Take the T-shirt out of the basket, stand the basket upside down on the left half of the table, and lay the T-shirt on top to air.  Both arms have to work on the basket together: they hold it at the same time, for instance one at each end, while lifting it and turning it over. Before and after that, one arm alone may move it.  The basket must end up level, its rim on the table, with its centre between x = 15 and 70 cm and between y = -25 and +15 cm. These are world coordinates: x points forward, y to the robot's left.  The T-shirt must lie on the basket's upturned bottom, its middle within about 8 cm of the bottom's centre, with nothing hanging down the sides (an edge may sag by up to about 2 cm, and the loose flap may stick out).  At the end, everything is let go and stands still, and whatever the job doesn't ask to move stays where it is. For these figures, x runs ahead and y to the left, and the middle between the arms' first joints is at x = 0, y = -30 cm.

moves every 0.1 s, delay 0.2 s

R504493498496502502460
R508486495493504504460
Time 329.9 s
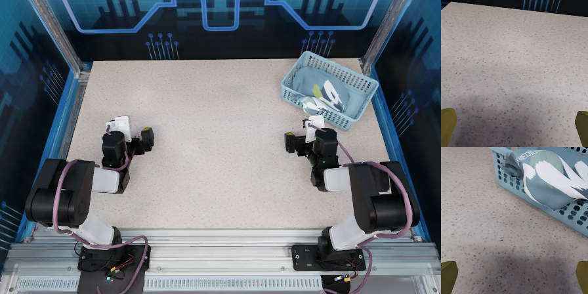C560 R568717391496545589599492509094 L425716392498539592600492506093

R516474496488508507471
R524461501486511509490
R530464504482513511495
R532476499478512512500
R532490496474511513500
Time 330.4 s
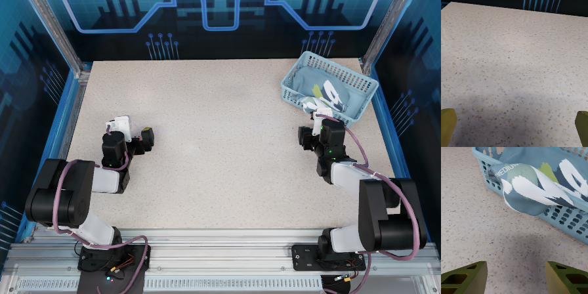C560 R573709392500553585600497501045 L425716392498539592600492506093

R532495496473511514500
R531499500472511515500
R530501500472511515500
R530502501473511515500
R530501501474511515500
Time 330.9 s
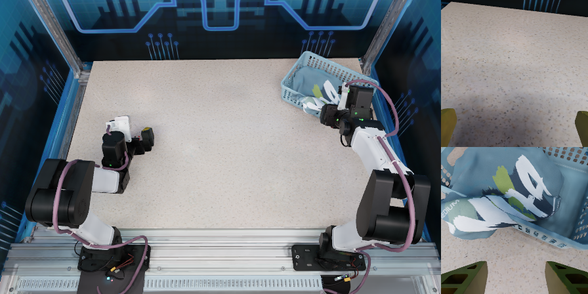C560 R589699397507571570598507484045 L425716392498539592600492506093

R530502502474512516500
R528503501475512516500
R516505495480509513500
R511508491481507512500
R508507490482507511500
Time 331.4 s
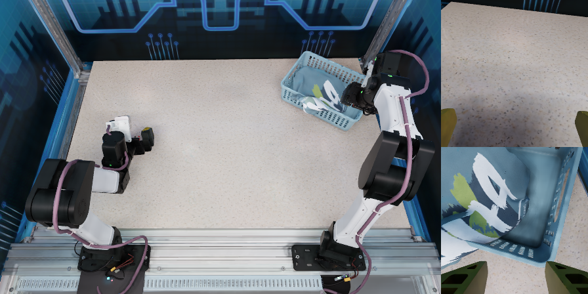C560 R605697405505587549593513466045 L425716392498539592600492506093

R512505497484507511500
R511505495486507510500
R507507492486506509500
R503508490487505509500
R501508491489505508500
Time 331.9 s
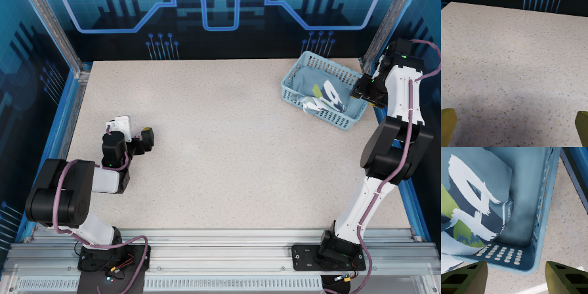C560 R612698408502593536589515457045 L425716392498539592600492506093

R501508491489505508500
R502507492490505507500
R503507493490505507500
R502508492491504507500
R500507490492504506500
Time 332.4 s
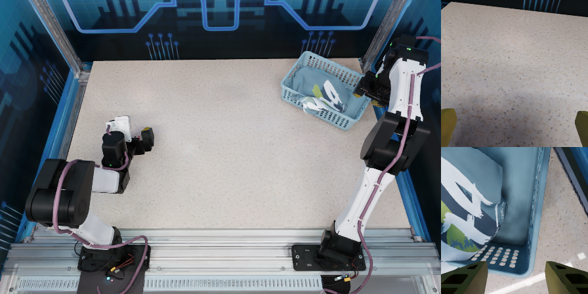C560 R615699410499596529587515453045 L425716392498539592600492506093

R497506488493503506500
R496504489494502505500
R496503491495502505500
R497503492496502504500
R497503493496502504500
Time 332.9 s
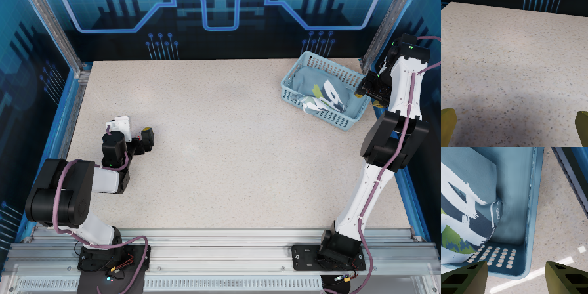C560 R616700409498597525586515450045 L425716392498539592600492506093

R497504493496502504500
R498503495497501503500
R498502497
hold
hold
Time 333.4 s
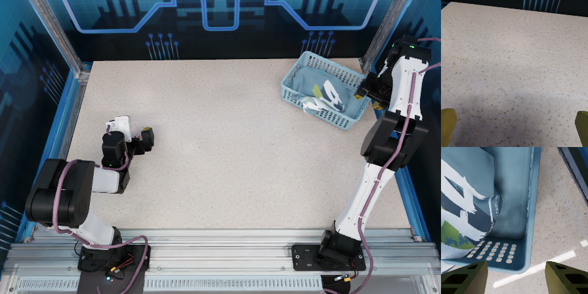C560 R615701408495597522584516449045 L425716392498539592600492506093

hold
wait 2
R507507508500501499495
R514514515500502499495
R519527518500503499500
R519535514499504500500
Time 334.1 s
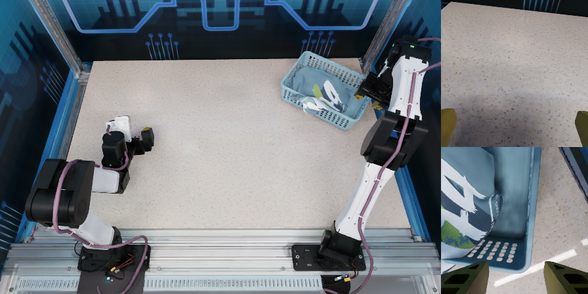C560 R616701409495597523584516448042 L425716392498539592600492506093

R517535511499505500500
R513523512501503498500
R510520512503502498500
R508518511504501497500
R508519510504501497500
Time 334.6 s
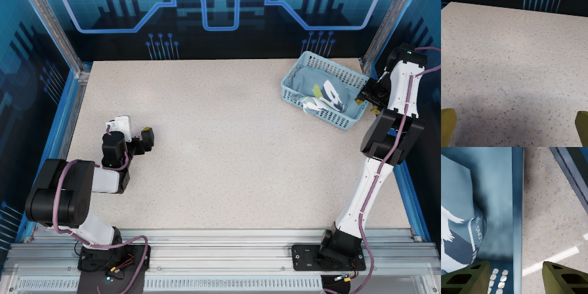C560 R620713412494598518581516444040 L425716392498539592600492506093

R507518507503501498500
R508512508504501497500
R507509508504501497500
R506509506503501497485
R505509505503501497485
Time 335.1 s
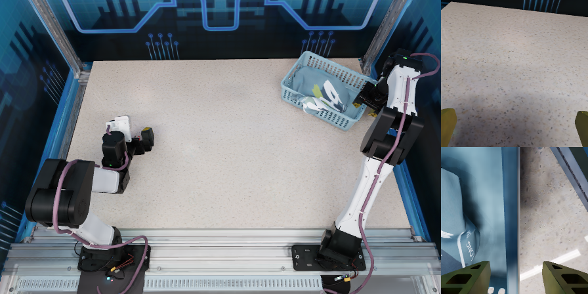C560 R621719413494598519581516444040 L425716392498539592600492506093

R505511504502500498493
R505511503502500498500
R505506504503500497500
R504506503502500498474
R504503503502500498474
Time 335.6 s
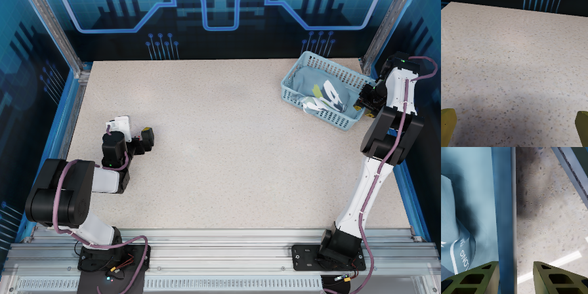C560 R621722414494598520581516444026 L425716392498539592600492506093

R505500504503500497491
R505500503502500497500
R505500503502500497500
R505500503502500497500
R505500503502500497496
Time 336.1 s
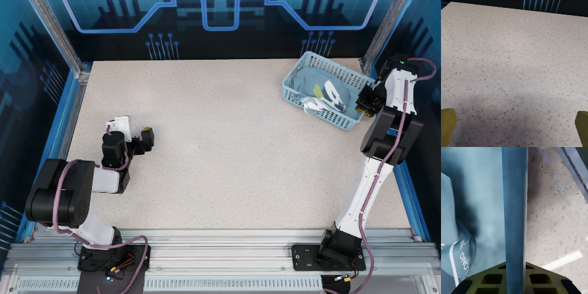C560 R621723414494598520581517444004 L425716392498539592600492506093

R504500503502500497496
R504500503502500498496
R504500503502500498496
R504500503502500498496
R504500504502500498496
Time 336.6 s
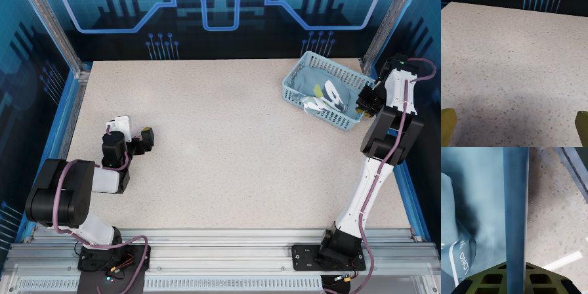C560 R621723414494598520581517444004 L425716392498539592600492506093

R504500503502500498496
R504500503502500498496
R504490504504500501496 L500496499498500500485
R504480504506499503496 L500493497495500500485
R496469498506497503496 L501486495493501500492
R487458493506495503496 L501477496492501500500
R482457493506494503496 L502478500494501500500
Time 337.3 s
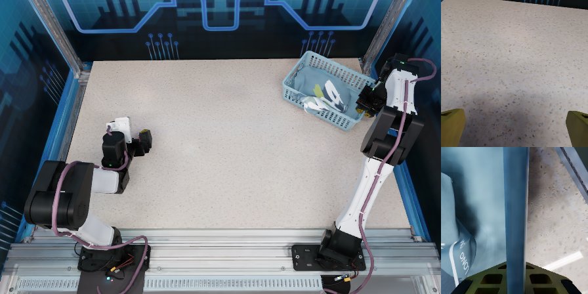C560 R622723414494598520581517443004 L425717390498543590600493506079

R469452488506491502496 L502483498492501500500
R460449484507490502496 L503490495490501501500
R454448482508489502496 L503487494490501501500
R449449487510488501496 L504481495492502500500
R449453490512487501496 L504480494492502500500
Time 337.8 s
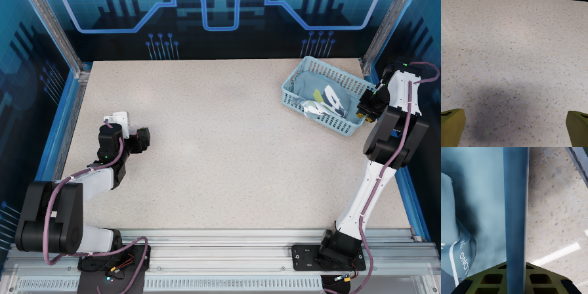C560 R618720405491598515581516444004 L424712389497552586600494507079

R451458491512488501496 L505481493491502500500
R453463491512489501496 L506482492491502500500
R453465491512489502496 L507482491491502500500
R453466491512489502496 L508482490491502500500
R453467490512490502496 L509482490491502500500
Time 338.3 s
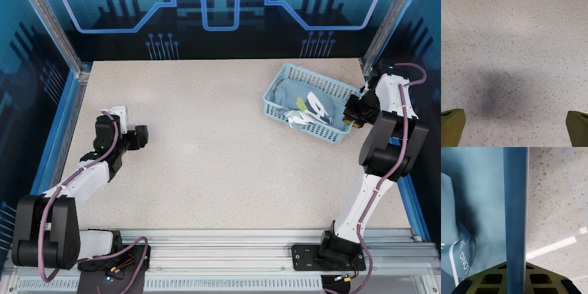C560 R602714395490599513586516452004 L425707387497561579600496507079

R452469490512490502496 L508481489492502500500
R452471489511491503496 L508481489492502500500
R452473488511491503496 L508481488492501499500
R453474488511492503496 L509481488492501499500
R454475487510493503496 L509481487492501499500
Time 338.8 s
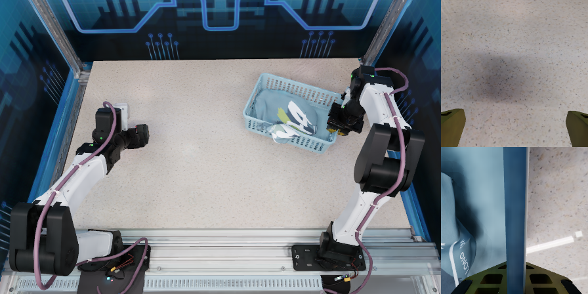C560 R586711386488598513592516463004 L427704383498570572600497505079

R453476487510493504496 L508482486492500499500
R453478487510494504496 L508481486492500500500
R454480486509494504496 L508482486492500500500
R453481485509494504496 L507483486492500500500
R453482486509494505496 L506485485492499500500
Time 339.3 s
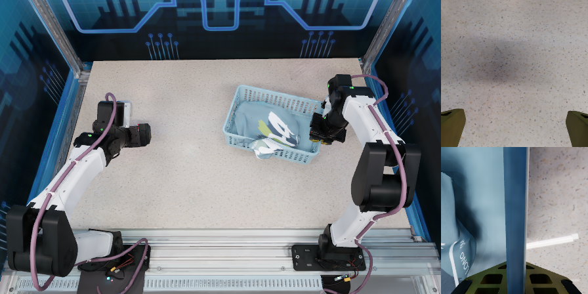C560 R571710376487598513595516473004 L430700379500577564600497503079

R454483485509494505496 L506486484491499501500
R454484485509494506496 L507487484491499501500
R454485485509495506496 L506488485490499501500
R454486486509495506496 L505490485490499501500
R453488486509495506496 L505492484489499502500
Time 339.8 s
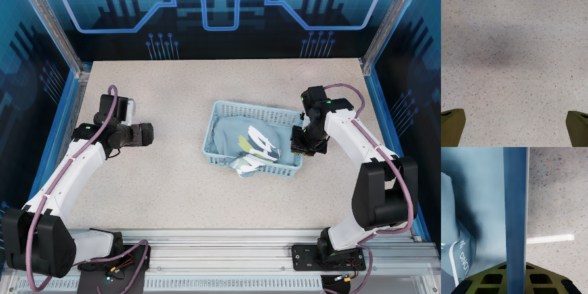C560 R556711366487598512597515482004 L433696375501583556600497501079

R453489487509495506496 L506493483489499502500
R454490487508496507496 L506492483489499502500
R454491487508496507496 L505493483489499502500
R453493487509496508496 L505493483489498502500
R453494488509496508496 L505493483489499502500
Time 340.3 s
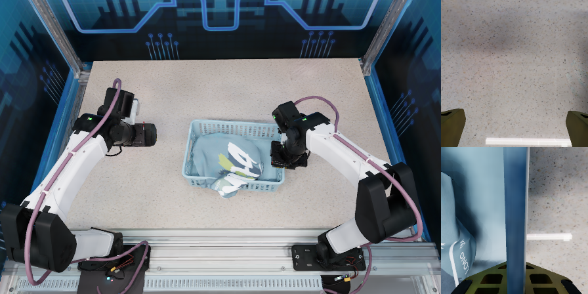C560 R541714356487599510599514491004 L436693371502588547600498500079

R456496490508496509496 L506493482489499502500
R461497496508497509496 L506493482489499502500
R466498500508498509496 L505493482489499502500
R472495503508499508496 L503494485491499502500
R477498506507500507496 L503495484491499502500
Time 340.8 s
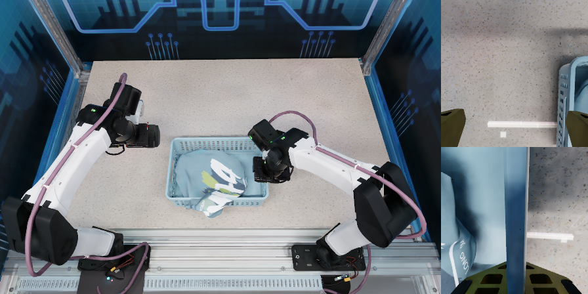C560 R530718348486599510599514499004 L440692367501593537600499500079

R481500508506500505496 L505495483491499502500
R484502509506501504496 L506494484491499502500
R485502509505500504496 L505494485492499501500
R485500508505500504496 L503494485492499501500
R486500507505500502496 L504495485491499501500
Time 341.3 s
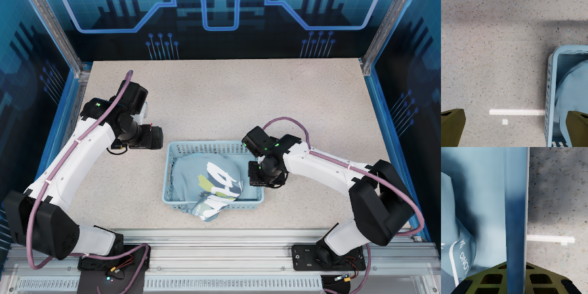C560 R527722347486598512599514499004 L442691364501596530600500499079

R488501505504500501496 L505495485491499501500
R490502504504500500496 L506495485491500501500
R492501504504499500496 L503495487493499501500
R494500504504499500496 L502495489495499500500
R496499504503499499496 L501496491496499500500
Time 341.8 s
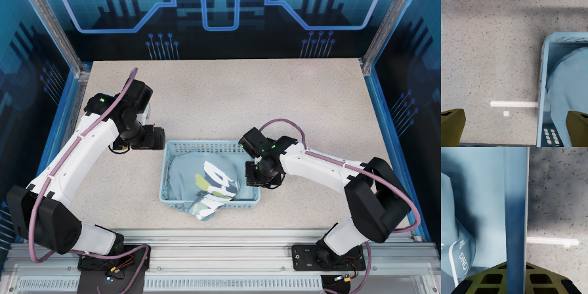C560 R525723348485598513599515499004 L443690361499597524600501500079

R496499503503499499496 L501496492496500500500
R496499503503499499496 L501496492496500500500
R497499503503499499496 L501496492496500500500
R497499503503500499496 L501497493
R499499503 L501498495
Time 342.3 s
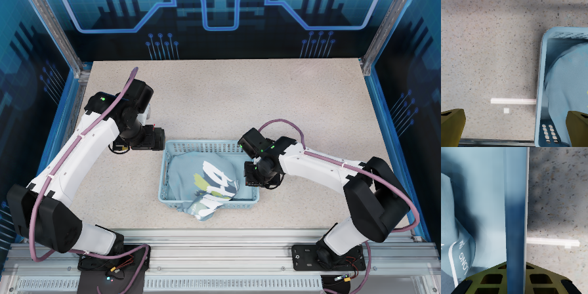C560 R524724348484598514599516499004 L444690360499598522600501500079

R500499503 L500500497
R501499502
R501499502
R502499502
R502499502
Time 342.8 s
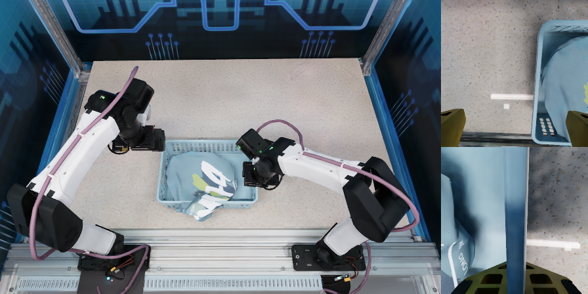C560 R523723348484598515599516500004 L444689359499598519600501500079

R502499502
R502499502
R502499502
R502499502
R502499502
R502499502
R502499502
R502499502
R502499502
R502499501
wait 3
R501500500500500499536 L507500498
R501499500500500499536 L515501497
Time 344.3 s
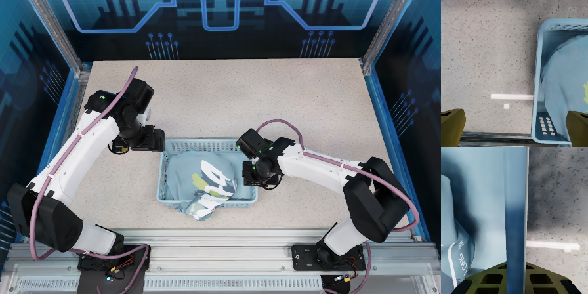C560 R523723349485598516599516500004 L444689359499598519600501500079

R498497497498499501524 L527502494498501500500
R494495492495498504500 L535502493
R494486492495498505500 L537501494497499500500
R496477492494498504500 L536501492497498500500
R501468498491497504500 L533501492497497501500
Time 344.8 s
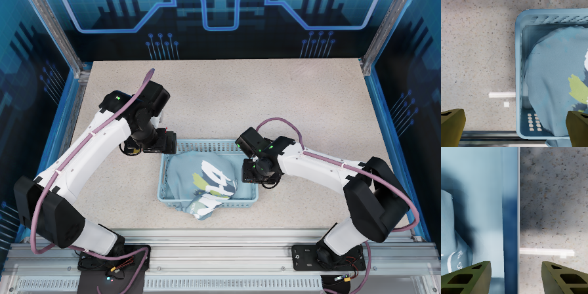C560 R524722352489597522599511499039 L454690357501598517600500496079

R506462502489497504500 L530502490497497501500
R509470499488496504500 L521501491497497502500
R512482497484494504500 L518501492497497502500
R512493494480491503500 L516500493497497502500
R511495497479491504500 L517501492497498502500
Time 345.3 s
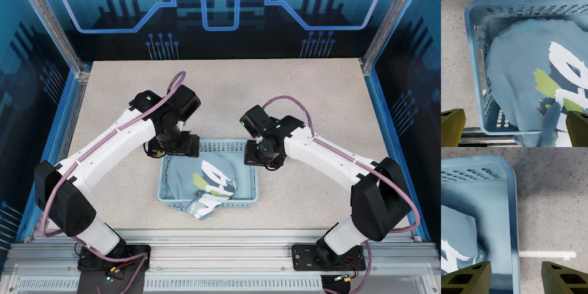C560 R527708359489597523599513495039 L468691355502599515600499495079

R505495494482491505500 L512501493497498502500
R501496489484491506500 L509501493497498502500
R499498488485491507500 L507501493498498502500
R499499489486493507500 L507501493498499502500
R498500490487494507500 L505501493498499502500
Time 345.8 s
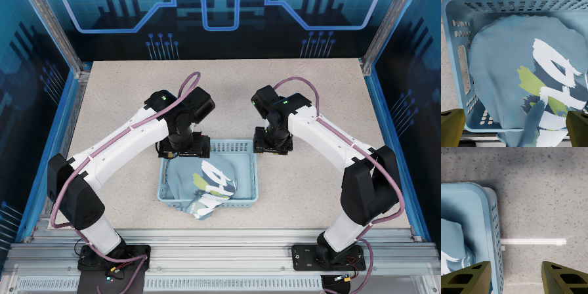C560 R533705365491599512600509496039 L475691354502599513600499496079

R496500490487494507500 L504501495498499502500
R495499490488494508500 L503500495498499502500
R495499491488494508500 L504500495497500502500
R495499489488495508500 L504501494497500502500
R493500488489495508500 L501501494498500502500
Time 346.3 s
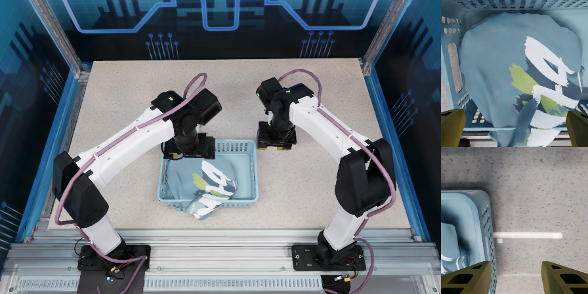C560 R536704368492600506600508497039 L478692353502599513600499497079

R491501485490496508500 L499501494498500502500
R490501484491496508500 L497501495498500502500
R489500485491496509500 L497501495498499502500
R489500485492496509500 L497501495498499502500
R489500485492496509500 L497501495498500502500
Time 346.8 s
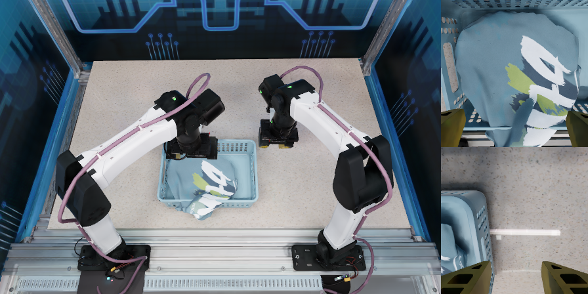C560 R537704369492600503600508498039 L480692353502599512600499496079

R490500487493497508500 L498501495
R491500490494498507500 L498500497
R493501492495499505500 L499500498
R494501495497500504500
R496501497
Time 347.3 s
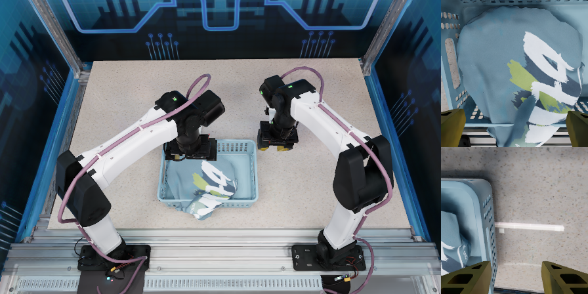C560 R536704366488599498599512501039 L479692352500599511600500497079

R498501499
hold
hold
hold
hold
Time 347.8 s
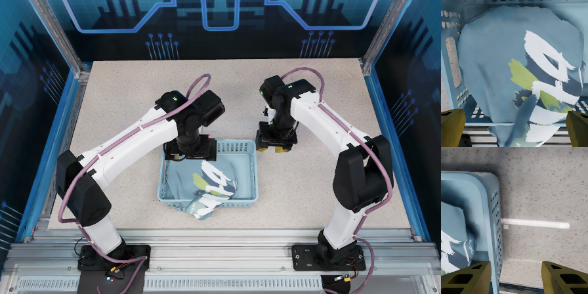C560 R534704365484599495599516500039 L479692352500599510600500497079

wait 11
L499510502501499500494
L498520504502499500494
L497535506503498500500
L496544509505497500500
L499533512507497498500
L501531515510497497500
L501531516512497497500
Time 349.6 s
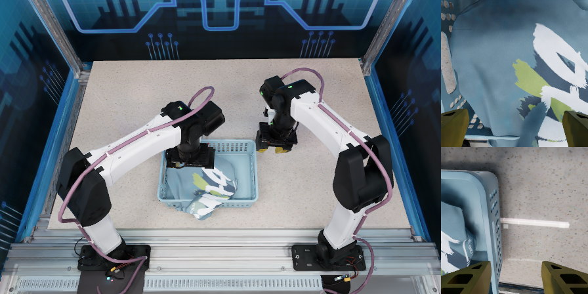C560 R534704365485599495599516500039 L477703350496600507600504497073

L499529514511497497500
L500525513510497497500
L503520514510497496500
L502519512509497497500
L501518510508498498500
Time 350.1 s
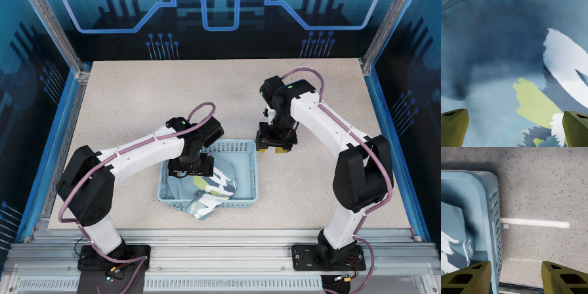C560 R534704365485599495599516500039 L477716352496599511600504498073

L500517509506498499500
L500516508506499499500
L499515506505499500500
L497514505504499501500
L497513505504499501500
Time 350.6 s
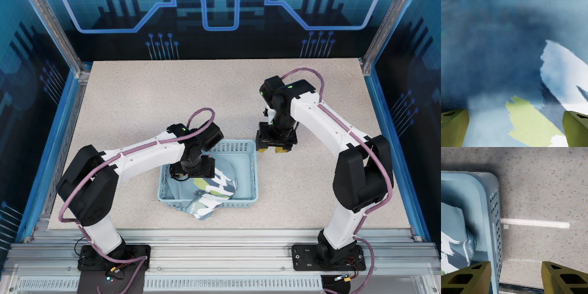C560 R534704365484599495599516500039 L477721353499599514600501499073

L497514504504499501500
L496515504503499501500
L496514504503499501500
L496512503503499501500
L496510503503499501500
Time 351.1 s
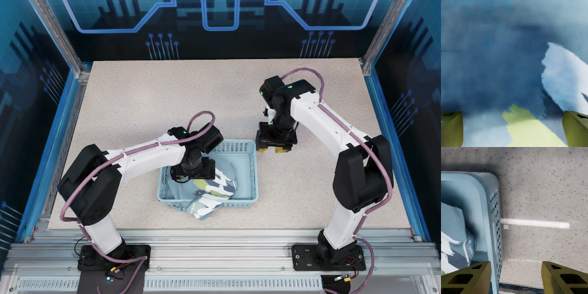C560 R534704365484599495599516500039 L478723353500599515600500499073

L496509503503499501500
L496509503503499502500
L496509503503499502500
L496509503503499501500
L496508503
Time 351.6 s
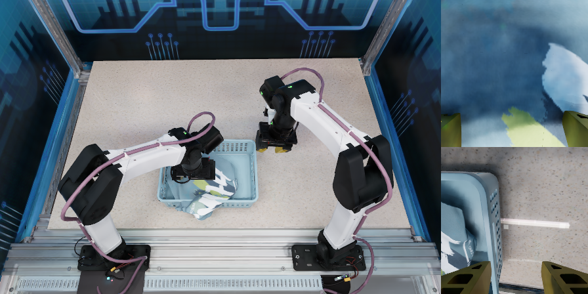C560 R534704365484599495599516500039 L478724353500599516600501499073

L496507502
L496505501
L496502501500498501485
L496498501500498501485
L495500500500498502473
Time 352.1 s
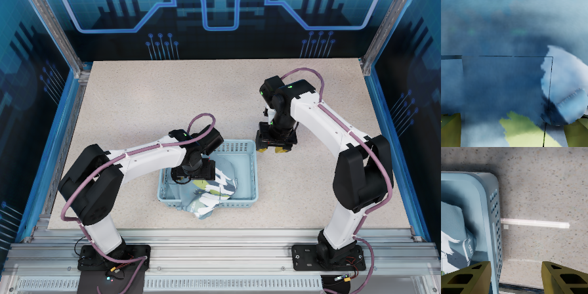C560 R534704365484599495599516500039 L478725354500598518600501499070

L495501499500499501480
L497503499500499501460
L497505499499499501460
L496504498499499501460
L496504498499499501460
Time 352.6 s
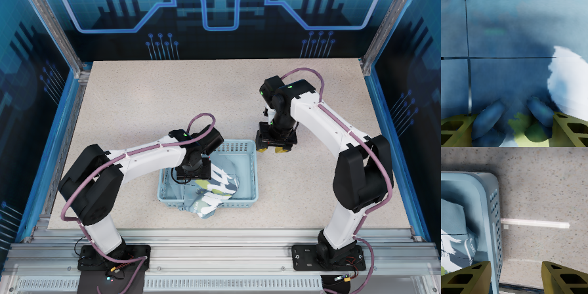C560 R534704365484599495599516500039 L478725355499598519600501500047

L496504498
L496504498
L496504498
L496503498
L496503498
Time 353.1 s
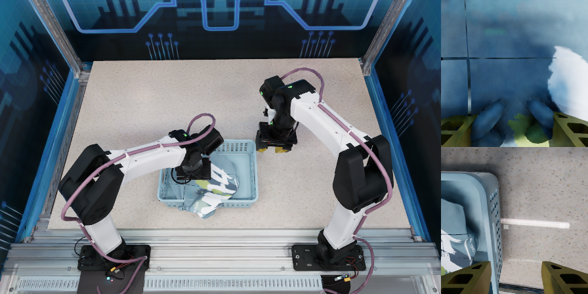C560 R534704365484599495599516500039 L478725355499598519600501500047

L496502498
L497502498
L497502498
L497502498
L497487498
L497472498
L498448499
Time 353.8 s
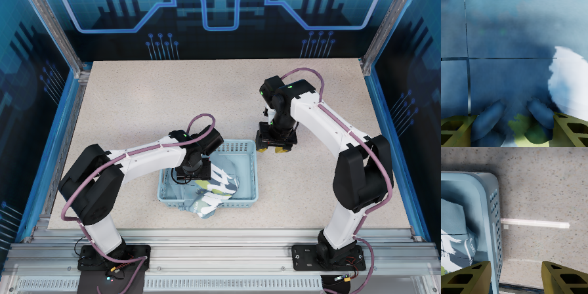C560 R534704365484599495599516500039 L478725355499598519600501500047

L498426499
L500410500
L497428498
L492428493
L489433490
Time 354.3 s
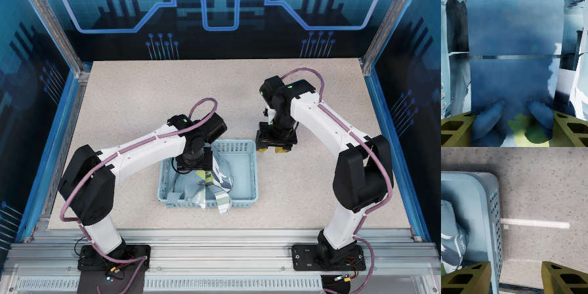C560 R534704365484599495599516500039 L480710356499598518600501501047

L493426493
L494445494
L492468492
L490487491498501502490
L493489493
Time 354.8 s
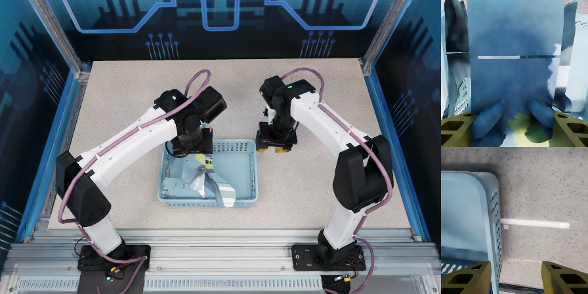C560 R534704365484599495599516500039 L480689357500598520600500501047

L497488496
L497488497
L498488498
L500488500
L501489500502501498490
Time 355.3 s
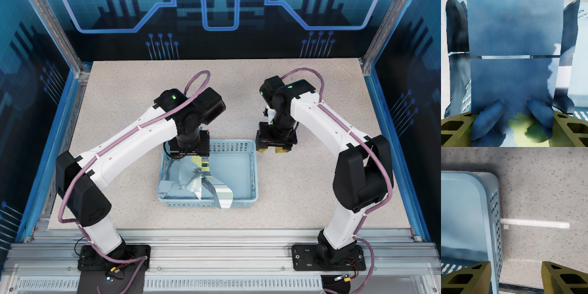C560 R534704365484599495599516500039 L478689355497599517600503501047

L501492500
L500495500
L500496500
L500497500
L500497500
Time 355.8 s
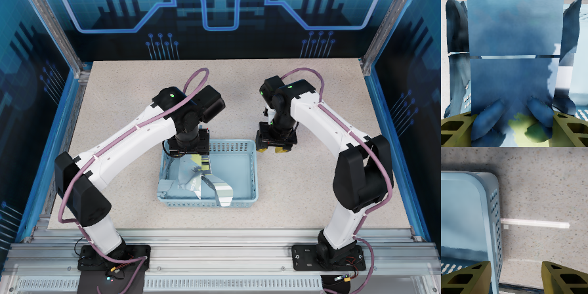C560 R534704365484599495599516500039 L478687355498598518600502501047

L500498500
hold
hold
L500487507504500496490
L499474514508500492490
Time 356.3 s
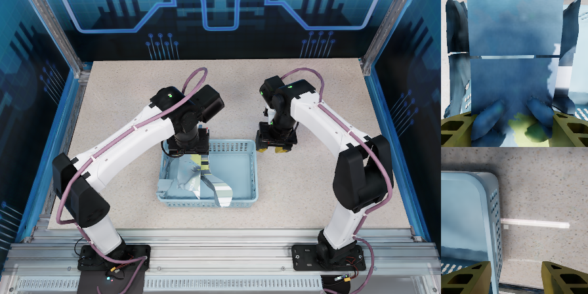C560 R534704365484599495599516500039 L478686354498598518600502500047

L496469526510500491490
L492471536510499492490
L491479540508500495490
L490491541505501498490
L491500544
